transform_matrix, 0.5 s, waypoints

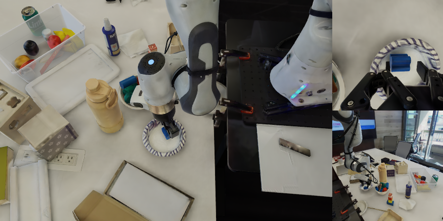R 384 134 52, -13 6 -99, -54 83 12, 54. Camera 364 511 921, 3 -46 -89, -100 -8 0
matrix: -0.833 -0.538 -0.131 0.384 -0.548 0.834 0.059 0.134 0.077 0.120 -0.990 0.052; gripper: 0.054

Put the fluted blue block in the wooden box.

matrix: -0.829 -0.544 -0.132 0.385 -0.554 0.830 0.060 0.137 0.077 0.123 -0.989 0.037
